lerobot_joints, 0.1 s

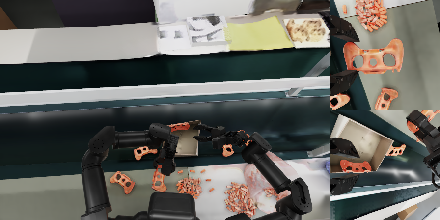R joints -56 -70 63 -104 -20 -10 48, 496 -140 201, 27 73 -63, 79 20 58, 43. L joints -96 23 -105 -100 11 -24 -86, 292 30 128, -24 9 -97, 18 98 4, 68. Camera 61 22 1287, 46 2 -89, 7 -100 1
{"right_j1.pos": -55.7, "right_j2.pos": -70.4, "right_j3.pos": 63.0, "right_j4.pos": -104.2, "right_j5.pos": -19.5, "right_j6.pos": -9.7, "right_j7.pos": 48.3, "right_grip.pos": 40, "left_j1.pos": -96.1, "left_j2.pos": 23.4, "left_j3.pos": -105.5, "left_j4.pos": -99.6, "left_j5.pos": 10.6, "left_j6.pos": -24.3, "left_j7.pos": -86.2, "left_grip.pos": 63}

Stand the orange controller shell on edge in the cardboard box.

{"right_j1.pos": -54.7, "right_j2.pos": -74.6, "right_j3.pos": 62.7, "right_j4.pos": -109.4, "right_j5.pos": -18.4, "right_j6.pos": -10.3, "right_j7.pos": 44.9, "right_grip.pos": 41, "left_j1.pos": -97.3, "left_j2.pos": 24.0, "left_j3.pos": -105.3, "left_j4.pos": -98.7, "left_j5.pos": 14.6, "left_j6.pos": -16.7, "left_j7.pos": -87.1, "left_grip.pos": 46}
